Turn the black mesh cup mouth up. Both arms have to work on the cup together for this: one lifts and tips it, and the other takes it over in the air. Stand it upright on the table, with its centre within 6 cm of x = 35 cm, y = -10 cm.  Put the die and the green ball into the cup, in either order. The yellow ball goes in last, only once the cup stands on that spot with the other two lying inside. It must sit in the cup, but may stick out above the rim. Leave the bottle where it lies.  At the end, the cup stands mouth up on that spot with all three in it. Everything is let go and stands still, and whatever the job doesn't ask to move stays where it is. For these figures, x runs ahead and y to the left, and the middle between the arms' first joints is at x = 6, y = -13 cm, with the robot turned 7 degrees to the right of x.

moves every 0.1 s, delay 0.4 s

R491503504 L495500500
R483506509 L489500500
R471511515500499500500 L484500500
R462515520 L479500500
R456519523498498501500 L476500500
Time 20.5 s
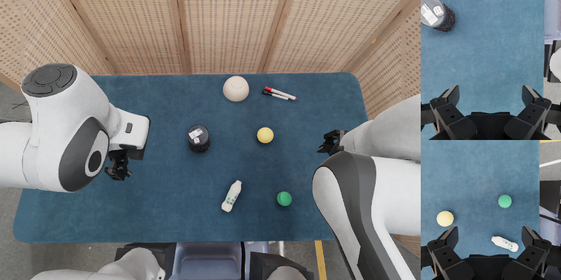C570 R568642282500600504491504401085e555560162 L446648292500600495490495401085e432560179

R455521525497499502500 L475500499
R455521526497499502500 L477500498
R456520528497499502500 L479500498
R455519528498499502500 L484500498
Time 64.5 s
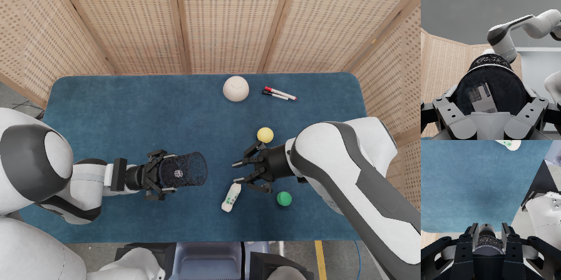C570 R516654282430571494504496400032e562554180 L475652283587450501501500400081e424571264

R544540498492498477500
R544540498492498478500
R544539498493498478500
R544539498493499478500
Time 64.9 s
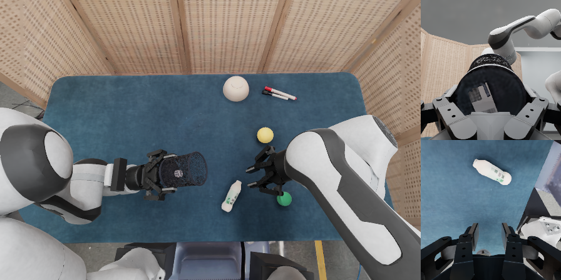C570 R527663280445583491505492400032e560554181 L475652283587450501501500400081e424571264

R544539498493499478500
R543538498493499478500
R542537498493499479500
R540536498494499481500
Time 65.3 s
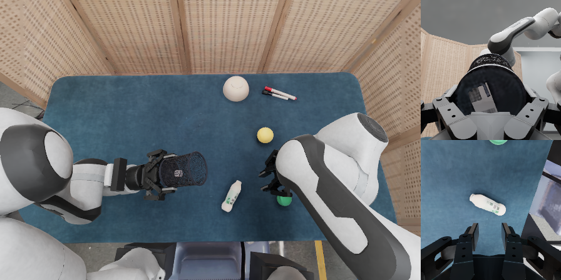C570 R538672279462592486506487401032e558553186 L475652284587450501501500400081e424571264

R535533498494499484500
R530530497495500487500
R525527497496500490500
R522524498497500491500
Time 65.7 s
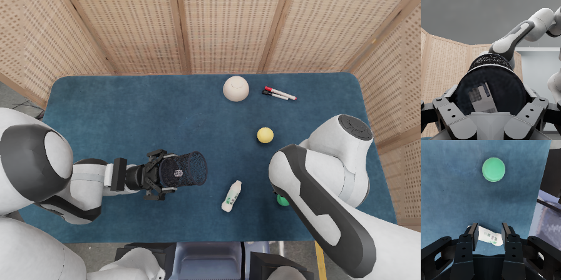C570 R549681278481596482504482402032e557552192 L475652284587450501501500400081e424571264

R520522498497500492500
R519521498497500493500
R519521497497501493500
R518521497497501494500
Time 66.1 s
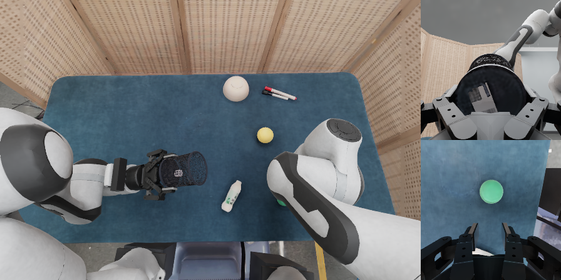C570 R556689277490597479504479402032e557552198 L475652284587450501501500400081e424571264

R515518498498501495500
R514516498498500495500
R513515499498500496500
R513515498498500496500
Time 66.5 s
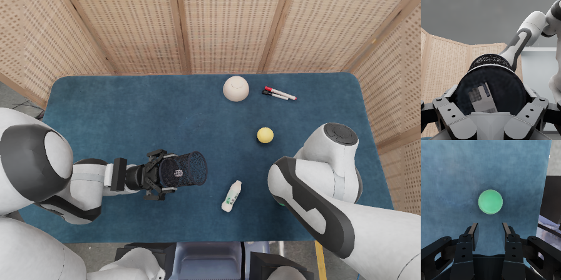C570 R560693276494597478503478402032e557552201 L475652284587450501501500400081e424571264

R512514499498500496500
R513515498498500496500
R513515498498500496500
R512514499498500497500
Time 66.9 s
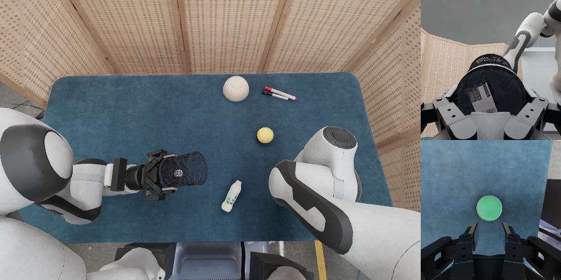C570 R562696275495597478503478402032e558552204 L475652284587450501501500400081e424571264

R511512500498500497500
R510510500498500497500
R509509501498500497500
R509508501498500497500
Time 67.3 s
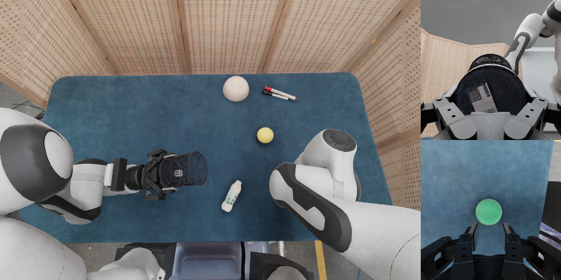C570 R563698274496597478503478402032e558552205 L475652284587450501501500400081e424571264

R509508501498500497500
R507507501498501498500
R504505502
R501502503
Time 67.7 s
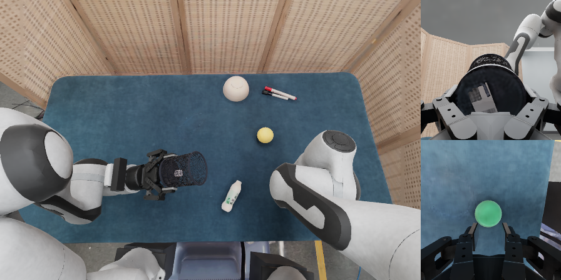C570 R564699274496597478503478402032e558552206 L475652284587450501501500400081e424571264

R499500504
R499498504
R499498502
R500498500
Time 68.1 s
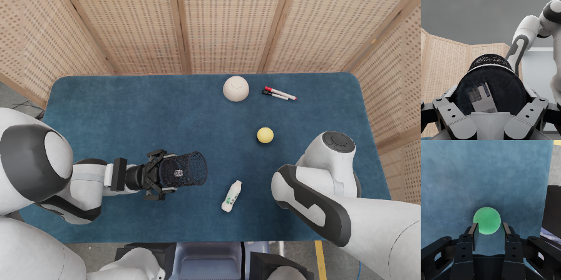C570 R566701273497597476502476403032e559552209 L475652284587450501501500400081e424571264

R500498498
R500499498
R500499498
R500499498
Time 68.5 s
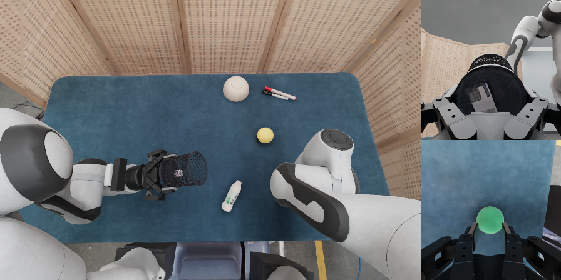C570 R566701274498597477501477403032e559553210 L475652284587450501501500400081e424571264

R500499498
R500499498
R500499498
R500499498
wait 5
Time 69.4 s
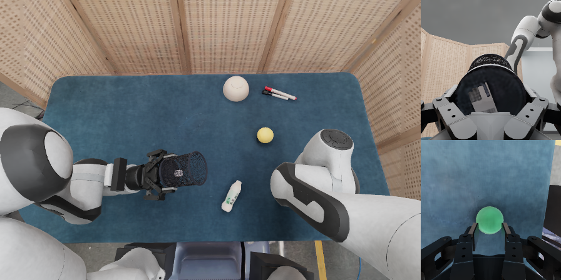C570 R566701274498597476501476403032e559553210 L475652284587450501501500400081e424571264

R500504499501500500540
R500510497501500500540
R500515496501500500540
R499521496501500500532
R499525497501500500518
R499527497501500500505
R499523499
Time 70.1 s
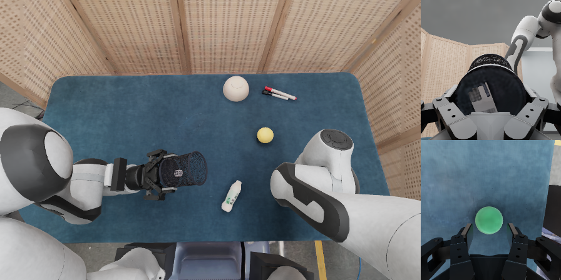C570 R566701273498597476501476403053e559553210 L475652284587450501501500400081e424571264

R500521499
R500518500
R500517500
R500516500
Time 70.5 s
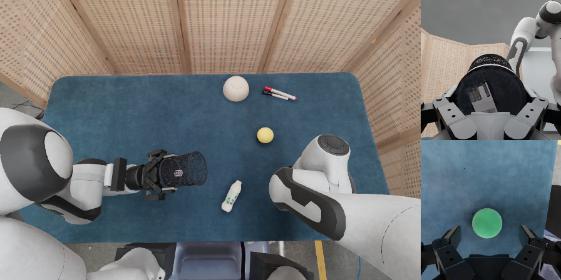C570 R565705272498597476502476403078e560553213 L475652284587450501501500400081e424571264

R500516500
R500517499
R501516499
R501514500
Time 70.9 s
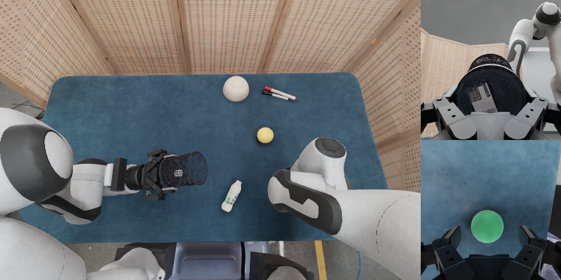C570 R565709271497597476502476403078e561554217 L475652284587450501501500400081e424571264

R501511501
R501509501
R501507502
R501507502
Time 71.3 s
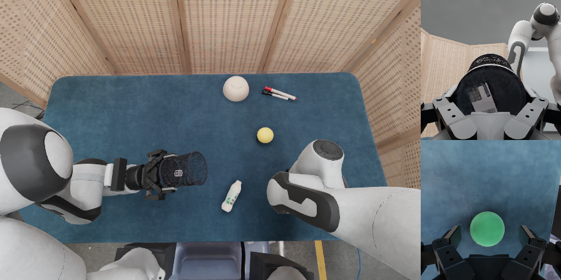C570 R565711271497597476502476403078e561555219 L475652284587450501501500400081e424571264

R501507501
R500506500
R500503499
R501501500
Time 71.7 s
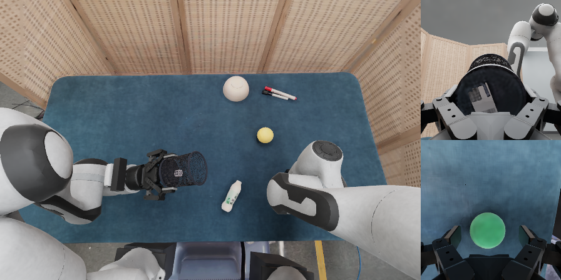C570 R565712271498597476502476403078e562555221 L475652284587450501501500400081e424571264

hold
R501498501
R500498501
R500498501
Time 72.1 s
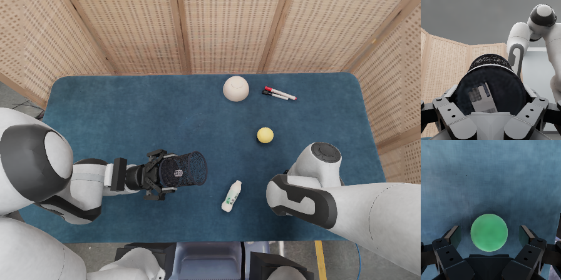C570 R565714271497597477501477403078e562556223 L475652284587450501501500400081e424571264

R500498501
R500498501
R500498501
R500498501
R500498501
R500498501
R500498501
R500498501
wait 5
R499500498499499500460
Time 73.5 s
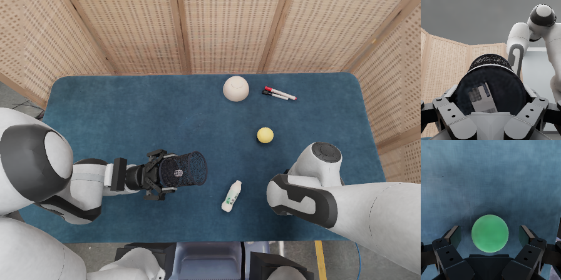C570 R565714271497597477501477403078e562556223 L475652284587450501501500400081e424571264

R499500498499499500460
R499500498499500500460
R499500498499500500460
R499500498499500500460
R499500498499500500460
R499500499499500500460
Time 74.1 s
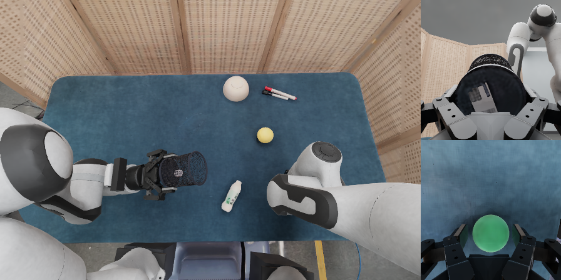C570 R565713271498597477502477403053e562556223 L475652284587450501501500400081e424571264

R500500499500500500460
R500500500500500500460
hold
hold
